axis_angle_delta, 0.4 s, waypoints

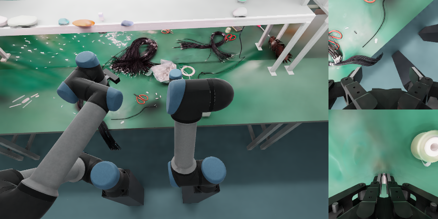R 523 -111 21, 0 0 -100, -90 43 0, 8. L 330 243 320, 1 -2 -100, -67 -74 1, 85. Camera -182 -23 1049, 53 -1 -85, -4 -100 -1

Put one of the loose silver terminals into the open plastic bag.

right position: 0.0 0.0 1.9; rotation: -0.09 0.17 0.98 0.3; gripper: 0.0
left position: 0.0 0.0 0.0
